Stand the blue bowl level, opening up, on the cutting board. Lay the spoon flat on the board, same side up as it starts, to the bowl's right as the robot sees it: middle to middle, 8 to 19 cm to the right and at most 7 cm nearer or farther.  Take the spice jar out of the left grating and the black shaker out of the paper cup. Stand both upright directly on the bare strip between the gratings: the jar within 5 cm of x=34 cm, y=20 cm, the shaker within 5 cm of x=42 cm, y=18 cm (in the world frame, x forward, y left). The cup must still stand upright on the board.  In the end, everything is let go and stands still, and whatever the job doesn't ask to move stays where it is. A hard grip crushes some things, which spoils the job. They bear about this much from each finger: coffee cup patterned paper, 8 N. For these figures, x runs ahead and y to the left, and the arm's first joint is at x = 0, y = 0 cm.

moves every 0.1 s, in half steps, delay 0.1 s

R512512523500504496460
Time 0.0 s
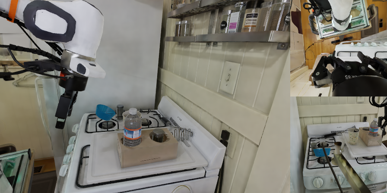C519 R439565363472595489479505598086e348469332

R522522546503506492460
R541542588503512486460
R552558617506516482463
R558568636504520480473
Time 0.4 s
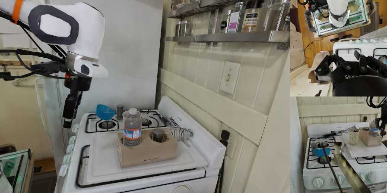C519 R443568370477597492481504598061e351467333

R562574642504522480482
R566576644504524478491
R570572645504526478500
R572570647504526476500
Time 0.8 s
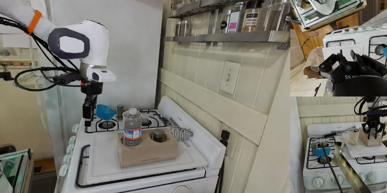C519 R452578390490599495491504600038e363463340

R571570651504526476500
R573570651504526478500
R575572649502524478500
R578572645502522478500
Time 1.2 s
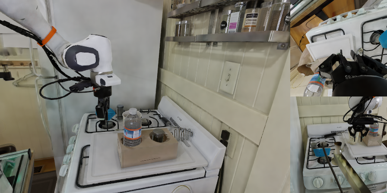C519 R461588411503600498503502600038e378461350

R578574643502522480500
R570564623501520484500
R559556604501516488500
R542536568501512494500
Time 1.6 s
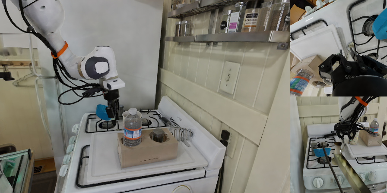C519 R470597430514599497512501599038e396464360

R527520540500508496500
R516506519
R509500509
R506498505
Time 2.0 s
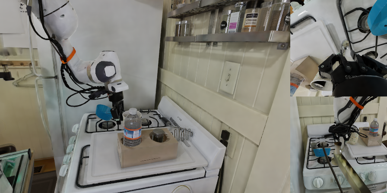C519 R474601437516599497516500599038e404467364

R504498502
hold
hold
hold
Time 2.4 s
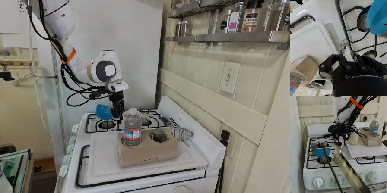C519 R475600437517599497516500599038e404467364

hold
hold
R498530502500506500512
R496560504500512500512
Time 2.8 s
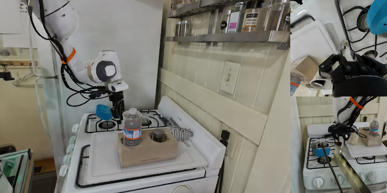C519 R475601437517598497517500599039e405468365

R500580504500512500510
R505588506502510502500
R507564507504506502500
R509538509
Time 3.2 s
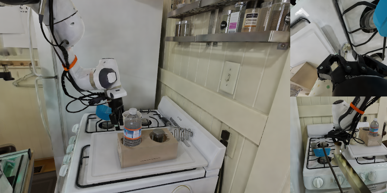C519 R474611437517598494522502597050e410470368

R509514509
R505500508
R503496506
R502496504
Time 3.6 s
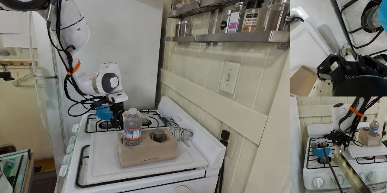C519 R475614437516599495523502597050e414472369

hold
hold
hold
R498498496
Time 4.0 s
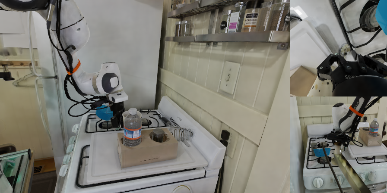C519 R475614438516599496523500597050e414472370

R496500496
R496500496
R496500496
R496498498
R498498498
R498496498
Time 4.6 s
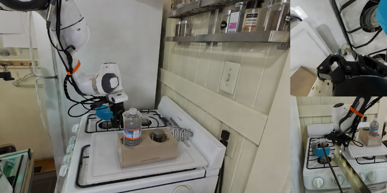C519 R475614438516599496523500597050e414472369

R500496498
R500502498
R500508498
R500512498
R500514500
R500516502
R500516504
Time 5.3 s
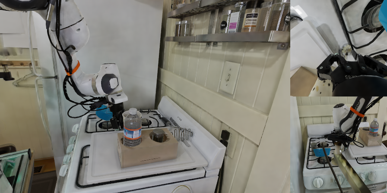C519 R475615437517599496523500597050e413472369

R500516504
R501516506
R501514506500500502460
R501512506500500502460
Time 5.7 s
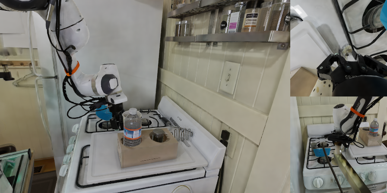C519 R475615437517598496523500597049e413472370

R501512506500500502460
R501512506500500502462
R501512506500500502463
R501512506500500502463
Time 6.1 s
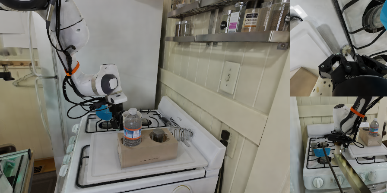C519 R475615437517598496523500597037e413472370

R501512506
R501512506
R502512504
R500512502
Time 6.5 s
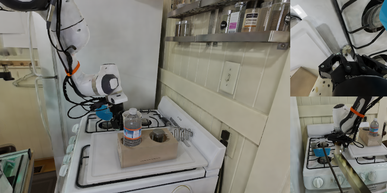C519 R475615437517598496523500597037e414473370

R498512502
R498512502
R498512502
R498510502
R498510502
R500500502500490502490
R504490502500478500490
R506486505500466502490
R506482505500458502490
R508474505500458502490
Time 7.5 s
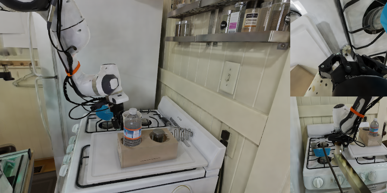C519 R476615438517598497514500599037e414473370

R508464505500458500490
R503434510502470500490
R499404514502482500490
R497390512500490500490
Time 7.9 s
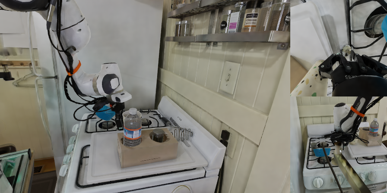C519 R477613440517599501496500600037e414472368

R494388503498494500490
R491414493496496500490
R489442487496496500490
R492466481494496501490
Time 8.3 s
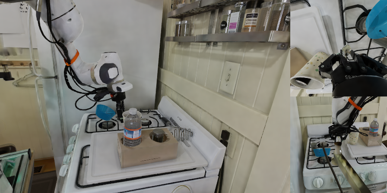C519 R477601444518598503494498600037e408469366

R490478479496498504490
R490482479496498504490
R492480481
R491480485
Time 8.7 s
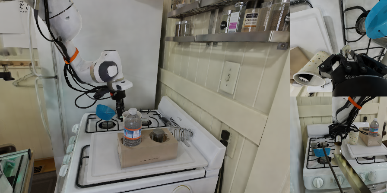C519 R477600443517599502494499600037e407468365

R493482489
R495488492
R496496496
hold
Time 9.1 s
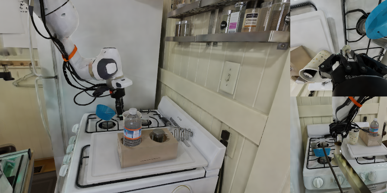C519 R476597442517599501493500600037e405467364

R500504500
R502504502
R502504502
R504502504
R502502504
R502502504
R502502504
R502502504
R502502504
R480498480500486500490
R458492456500472500490
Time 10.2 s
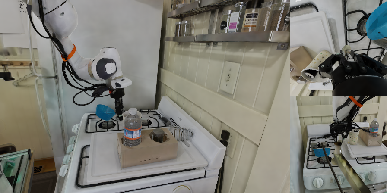C519 R475597441516599501493501600037e403467363

R425484417500450498490
R403474387500436496490
R421472399501450492490
R420468383501442490490
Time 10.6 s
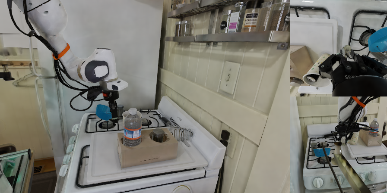C519 R466598433512599505470499595037e395464360

R417468372503430490490
R422472355503414492490
R432474341505406490490e357506369
R455480329505404490490e379514363
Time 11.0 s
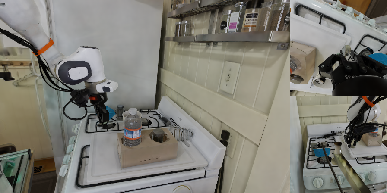C519 R456596416510599509440499580037e378461350

R473488323507404493490
R499500325506418497490
R521508333506432499490
R541516353504450498490
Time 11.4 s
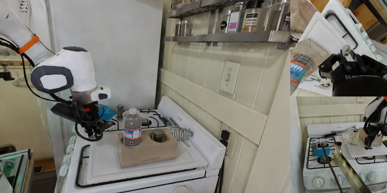C519 R454596389507599515412499547037e367462336

R554522364500462498490
R549530400498474498490
R542538427496482500490
R540544457496488500490
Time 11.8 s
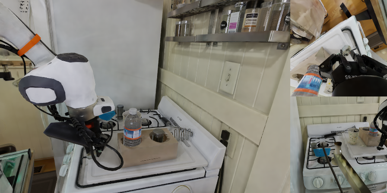C519 R460599371505598519405499530037e369463331

R538548473494492499490
R533538487496494500490
R527524494
R522512498
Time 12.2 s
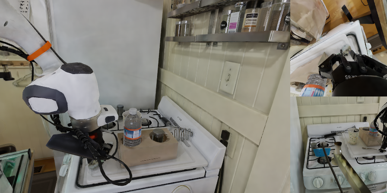C519 R462605366503598518404498527037e376462333

R520506498
R516504497
R514504497
R512504497
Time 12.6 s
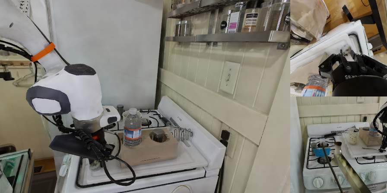C519 R464605366503598518403498526038e379461334

R508504497
R504504496
R500504498
R498504498
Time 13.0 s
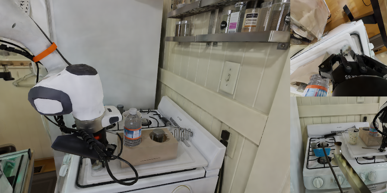C519 R465605366504598518403499526038e380461335

R498504498
R496504498
R496504498
R496504498
R496504498
R496504498
R496504498
R498502498500500500516
R500500500500500500516
R500498500500500500516
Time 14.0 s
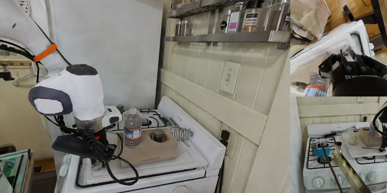C519 R465605366504598517403499526040e381461335

R500496500500500500511
R497472512
R494450524
R479438560502496498500
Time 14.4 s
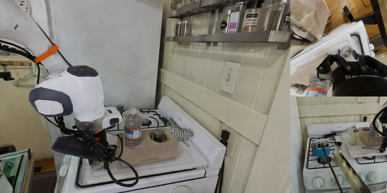C519 R465606366504599517403499525053e381461335

R460430593502496500500
R443432624502494500500
R431436643500492502500
R425444650498490504500
